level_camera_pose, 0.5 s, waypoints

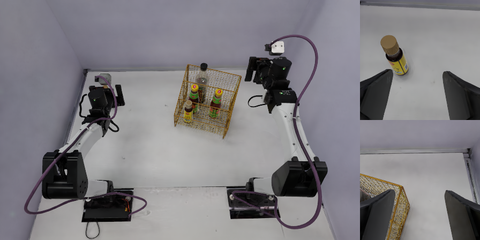R 316 625 609, 2 28 96, 100 -1 -2, 68. L -312 764 594, -6 29 96, 100 0 6, 67. Camera 950, 0 86 51, 100 0 0
R579656402502528596600499498068 L422691398494529596600500506067

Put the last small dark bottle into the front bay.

L413696401490530595599500510068
